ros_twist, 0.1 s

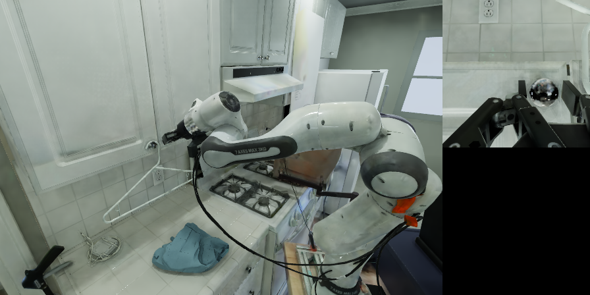R 649 -144 499, 74 -42 -52, 49 87 1, 44. Camera 329 567 777, 15 -91 -38, -99 -16 0

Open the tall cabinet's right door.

twist: {linear: {x: 0.000, y: 0.000, z: 0.000}, angular: {x: 0.00, y: 0.00, z: 0.00}}
gripper: {position: 0.040}
